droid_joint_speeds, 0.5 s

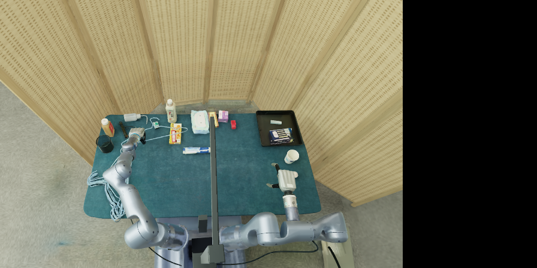R joints 1 -62 3 -107 -85 86 -11, 314 -368 218, 47 60 -65, 88 -27 39, 94, tips -15 71 149, -13 156 149, -25 78 87, -35 84 69, -49 88 54. L joints -66 -79 1 -42 -55 -3 88, 569 359 109, -4 -26 -96, 97 23 -10, 4, tips -13 89 119, 0 100 153, 12 71 98, 28 78 86, 43 81 74. Camera -102 38 1413, 49 -2 -87, 0 -100 2

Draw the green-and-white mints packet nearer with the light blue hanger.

[0.00, 0.00, 0.00, 0.00, 0.00, 0.00, 0.00, 0.00, 0.000, 0.000, 0.000, 0.000, 0.000, 0.000, 0.000, 0.000, 0.000, 0.000, 0.000, 0.000, 0.000, 0.000, 0.000, 0.27, -0.08, -0.54, -0.06, 0.20, 0.14, 0.38, 1.00, 0.000, 0.000, 0.000, 0.000, 0.000, 0.000, 0.000, 0.000, 0.000, 0.000, 0.000, 0.000, 0.000, 0.000, 0.000]
